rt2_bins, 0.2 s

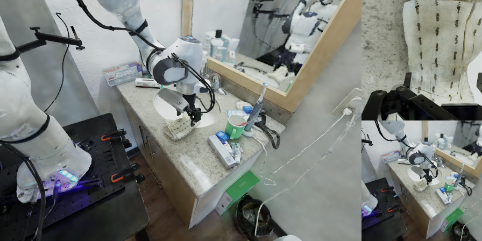R 485 -32 34, 0 0 -100, -21 98 0, 88. Camera 207 -445 518, 37 61 -70, 86 -51 1

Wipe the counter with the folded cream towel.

0 128 128 126 128 128 128 116
